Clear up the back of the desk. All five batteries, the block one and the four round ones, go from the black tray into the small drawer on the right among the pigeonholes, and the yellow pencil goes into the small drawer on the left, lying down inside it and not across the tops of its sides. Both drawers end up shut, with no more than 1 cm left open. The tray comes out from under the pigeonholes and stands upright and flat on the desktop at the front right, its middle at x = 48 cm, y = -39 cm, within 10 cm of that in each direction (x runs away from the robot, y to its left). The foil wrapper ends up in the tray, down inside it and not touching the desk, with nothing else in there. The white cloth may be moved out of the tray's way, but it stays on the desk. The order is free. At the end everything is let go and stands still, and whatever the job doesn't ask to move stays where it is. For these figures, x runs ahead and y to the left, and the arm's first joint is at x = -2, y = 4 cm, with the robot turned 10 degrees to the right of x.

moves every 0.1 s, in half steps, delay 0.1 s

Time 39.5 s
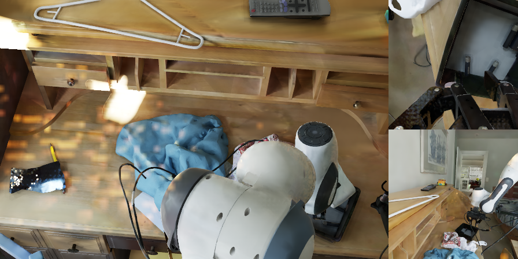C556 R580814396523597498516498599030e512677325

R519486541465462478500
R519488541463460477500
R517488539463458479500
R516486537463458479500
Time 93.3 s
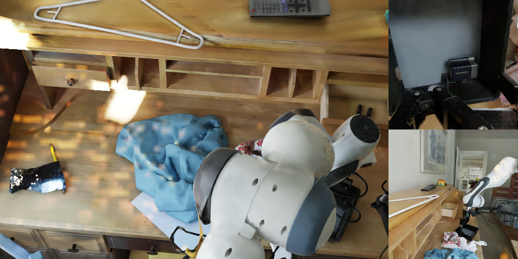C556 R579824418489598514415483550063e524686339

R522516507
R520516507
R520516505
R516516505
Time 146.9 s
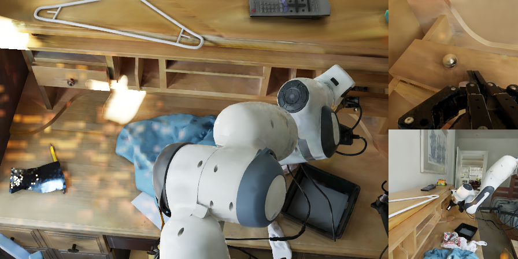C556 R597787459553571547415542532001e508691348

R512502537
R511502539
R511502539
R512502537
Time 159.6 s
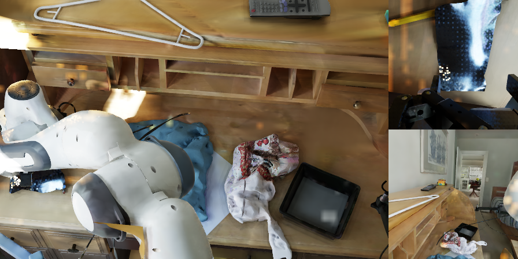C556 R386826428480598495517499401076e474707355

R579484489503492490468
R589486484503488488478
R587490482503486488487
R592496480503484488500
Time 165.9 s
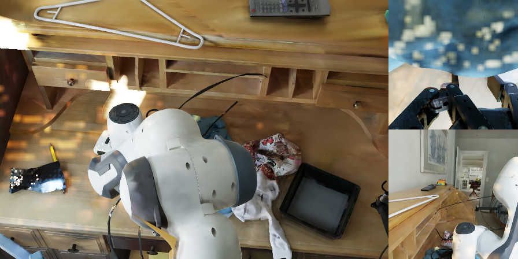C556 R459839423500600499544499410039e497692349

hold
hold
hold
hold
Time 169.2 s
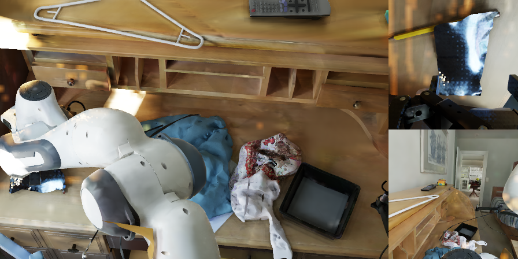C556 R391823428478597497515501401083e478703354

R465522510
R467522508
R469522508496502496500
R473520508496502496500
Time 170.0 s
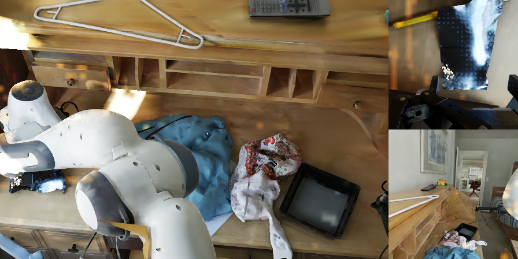C556 R386825429477597497515501401083e475707355

R490516503496502496500
R488514503
R490508503
R494504504
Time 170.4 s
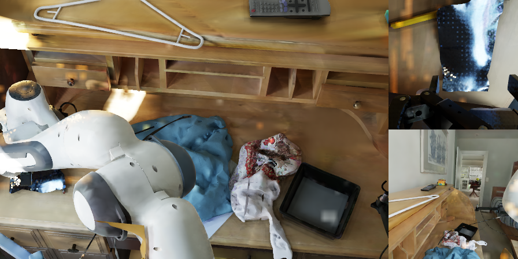C556 R385827429479598496514499401083e474709356

hold
R502498502
R504496500
R502498498
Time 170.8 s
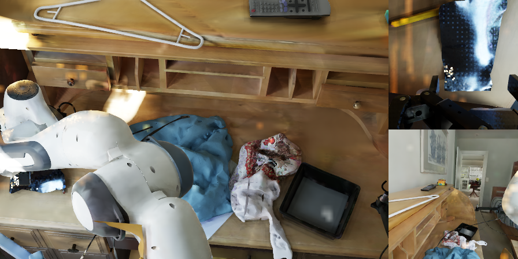C556 R384827430479598496514499401083e473710356

R502498496
R502498496
R502498496
R502498496
R502498496
R502498496
R502498496
R502498496
R502498496
R502498496
R502498498
R502498498
R502496498
R502496498
R498518498
R494536498
R492538499
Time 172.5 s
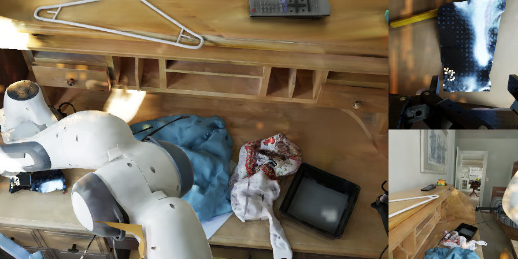C556 R385827429480598496514498401083e473710356

R488548505
R483550509
R479552511
R479546513
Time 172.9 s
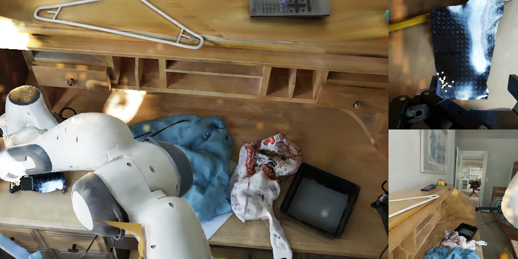C556 R385832427480598494514497401083e473711357

R477540514
R477536516
R477534518
R477530520
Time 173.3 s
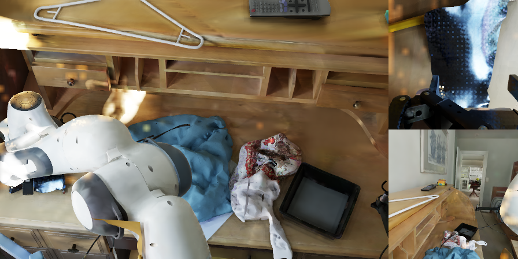C556 R385836426480598494515497401083e472713358

R477528520
R477530520
R479528521
R479528521
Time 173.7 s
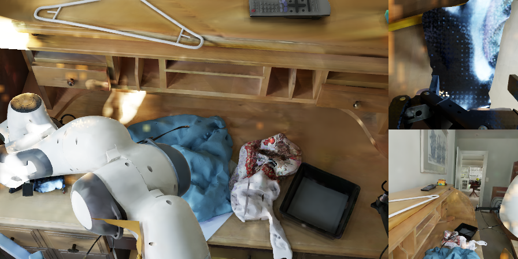C556 R384837426480598494515497401083e472714358

R481526521
R481526519
R483526519
R483524519
R483524519
R483524519
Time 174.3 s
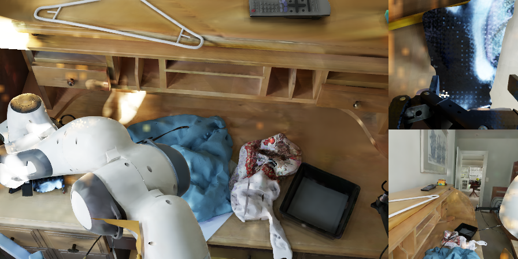C556 R384838427480598494515497401083e471715359

R485524515
R489520509
R494512506
R500504502
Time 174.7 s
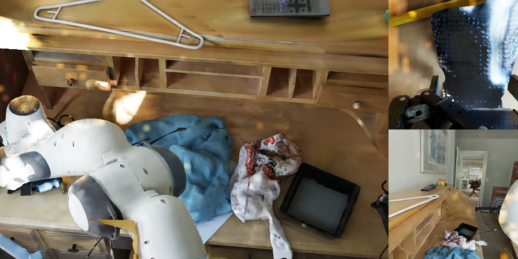C556 R382841428479598496514499401083e469718359

R502496504
R502490502
R502490500
R502490498
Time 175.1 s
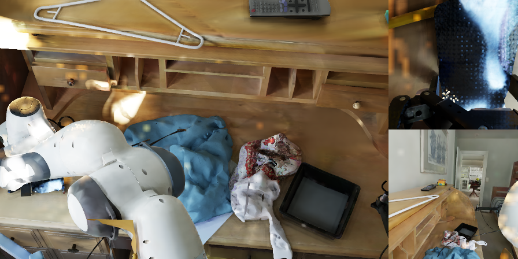C556 R381842429479598496514499401083e469719360

R502492498
R502492496
R504494496
R504494496
R504494494
R504494494
R504496494
R505498492
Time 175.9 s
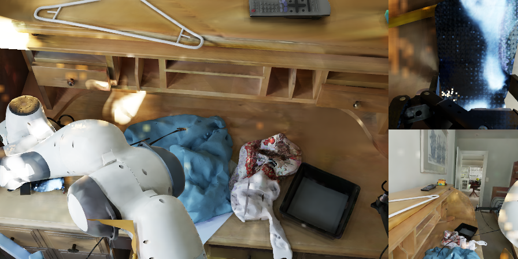C556 R381841430479598497514499401083e469719359

R505500492
R504500494
R502500496
R502500498498500498460
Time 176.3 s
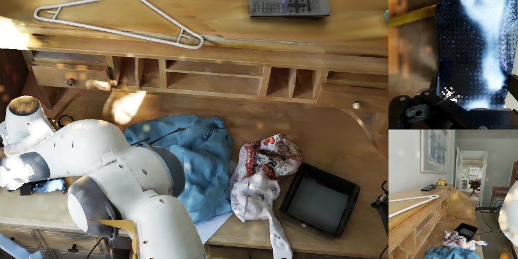C556 R382841429479598496514499401083e469718359

R502500498500500498460
R500500500500500500460
R500500502500500500460
R500502502500500500460
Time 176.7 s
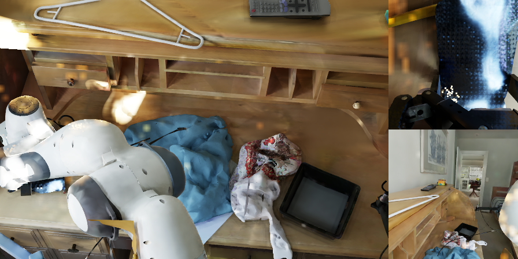C556 R382841429480598496514499401081e469718359

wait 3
R502464500
R504426500500502500490
R540400497496514504490
R577388489491528507490
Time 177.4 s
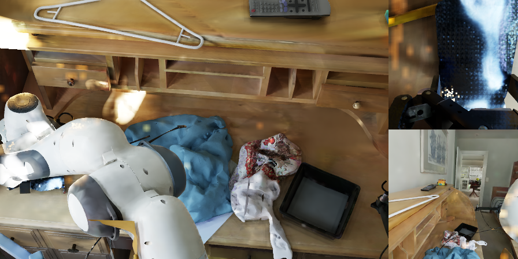C556 R382836430479598496513499401081e471715358

R601406483487534509490
R612426476487534509490
R606444471487534507490
R572464471491524507490
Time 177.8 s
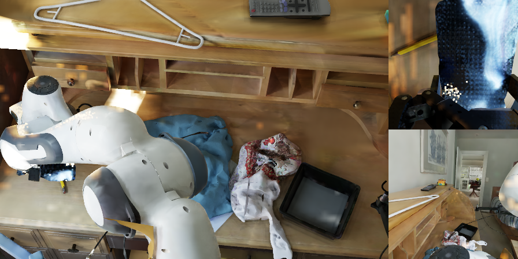C556 R397822430476597494496493400081e480702354

R564466474493526508490
R562466478493528510490
R571462481493532510490
R559468488497526508490
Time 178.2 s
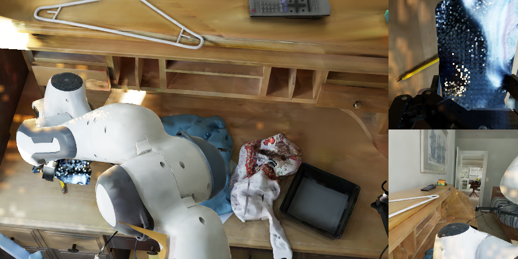C556 R407818427473596493486489402081e486696350

R563464488497526508490
R565462486497528508490
R573460485495532510490
R559466490497526508490
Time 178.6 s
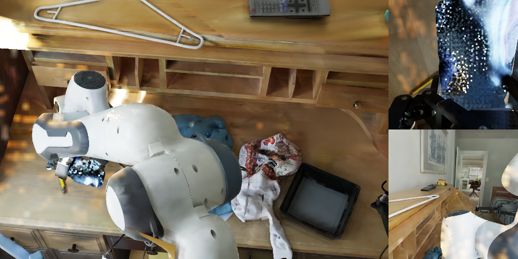C556 R417814426471595493474485405081e492690345

R563464490498528506490
R565460488498528506490
R573456487496532504490
R559462488498526504490
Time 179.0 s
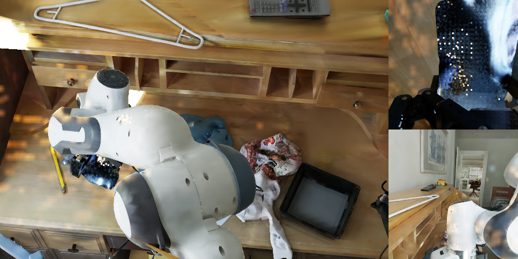C556 R428810425468595494461481410081e496685339

R563460486498526500490
R565458482498526496490
R576454479498530494490
R559460484500524494490
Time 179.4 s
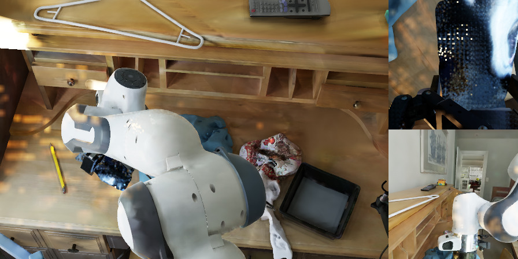C556 R439805423469595497450481416081e498680332

R567464485503524492490
R575468487505524490490
R587472488507528486490
R573478493507522488490
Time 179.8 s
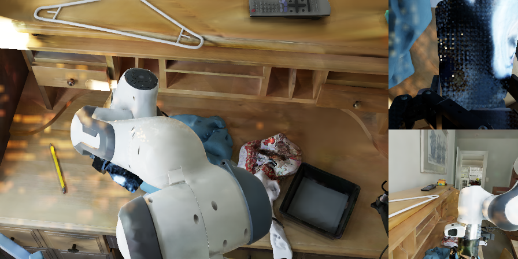C556 R449801421474597500439484422081e499676325

R577482495509522491490
R580486501511522493490
R592490504513526491490
R574492507511520493490
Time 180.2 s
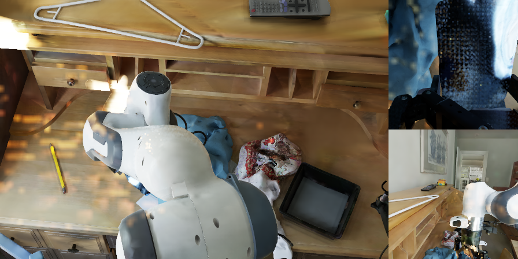C556 R461799420479598504430488429081e500674318

R576492507511520493490
R578490509510522495490
R590492510512526495490
R574492509510520497490
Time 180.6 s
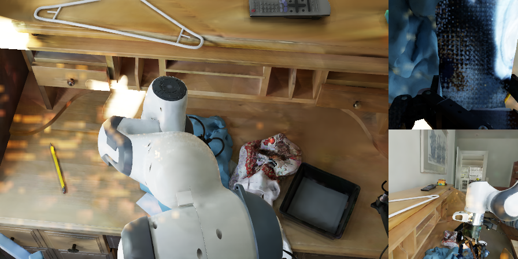C556 R473799420483598508423492437081e501673314

R576492509510520495490
R579492511510522495490
R589494514510526495490
R571494513508520497490
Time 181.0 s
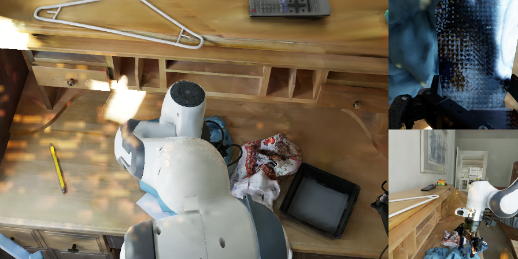C556 R485799420487598512416496446081e502672311

R575494513508520497490
R579494515508522497490
R589494516508526495490
R571494515506520496490
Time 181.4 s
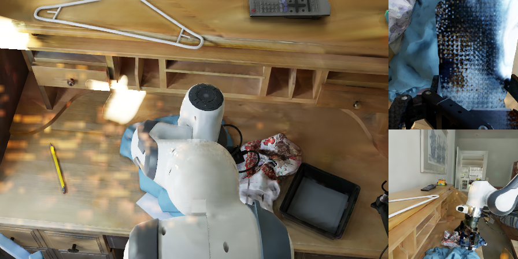C556 R498799420491598515410498457081e503672310

R575496517504522496490
R577496521500524496490
R589496524498526494490
R570496525500520496490
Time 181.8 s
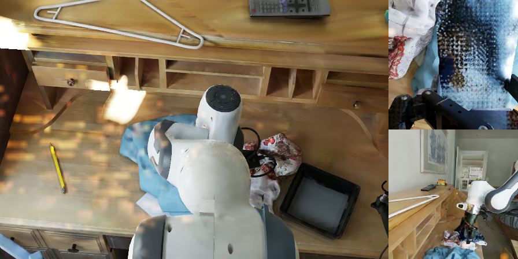C556 R508799420494599515406500466081e505672310

R572498527496522498490
R576504529494524498490
R590508532492528497490
R572508533494522498490
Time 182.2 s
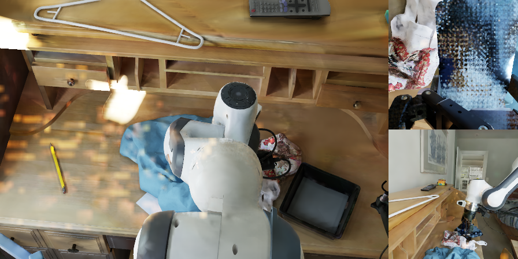C556 R520798420499599514402502478081e506672311

R576512531498522498490
R578516529502524498490
R590518526504526498490
R574514525506520498490
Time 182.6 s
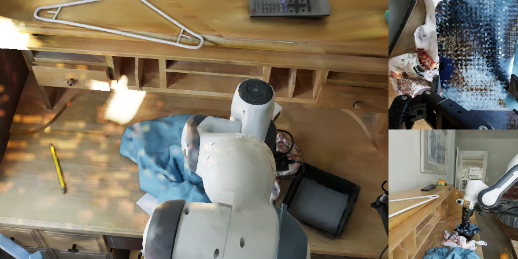C556 R531799421502599512401503490081e509673314

R578516525510520497490
R580518526514522495490
R591520522516524495490
R573520519514520495490
